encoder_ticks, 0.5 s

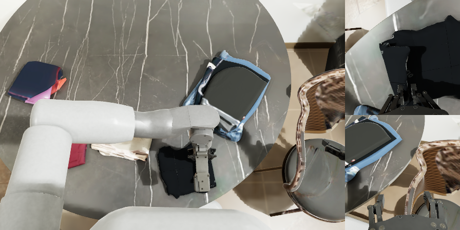R joints -27 28 46 -109 6 37 63, 356 -446 187, 75 29 -60, 35 -94 -1, 72. L joints -76 8 108 -85 8 -9 -65, 306 -69 51, -13 -12 -98, -4 99 -11, 15. Camera 124 21 880, 38 2 -93, 5 -100 0
1739,2369,2571,811,2118,2467,2765,72,1180,2143,3272,1083,2138,1943,1309,15

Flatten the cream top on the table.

1739,2369,2571,811,2118,2467,2765,72,1099,2183,3286,1002,2068,2041,1298,37
